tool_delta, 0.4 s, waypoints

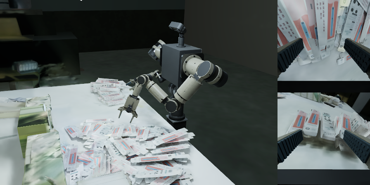R -104 761 2227, -87 38 -31, -42 -27 87, 76. L -96 768 1553, -37 93 3, -92 -37 14, 76. Camera 861, 0 34 94, 100 0 0

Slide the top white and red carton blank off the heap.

L481520499495501491500
